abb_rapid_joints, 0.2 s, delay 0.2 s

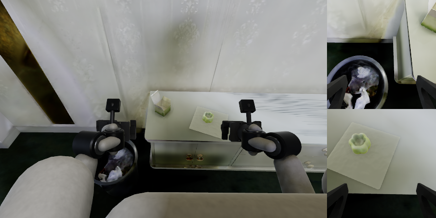R joints 29 25 7 -150 33 65 19, 455 -215 544, 75 0 -67, 0 -100 0, 89. L joints 29 26 9 -150 35 64 18, 454 224 545, 75 -1 -66, 0 -100 1, 89. Torso joints 321. Base. Camera 67 58 1044, 70 0 -72, 1 -100 0
T_ROB_R: MoveAbsJ [28.7,25.1,7.1,-149.5,33.5,64.8,19.3], vmax, fine, tool0;
T_ROB_R: g_MoveTo 88.9;
T_ROB_L: MoveAbsJ [29.3,26.3,9.4,-149.6,34.8,63.9,18.0], vmax, fine, tool0;
T_ROB_L: g_MoveTo 89.0;
Set_torso [321.5];
Set_base [0.0,0.0,0.0];

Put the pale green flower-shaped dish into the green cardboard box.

Set_base [20.9,1.2,0.0];
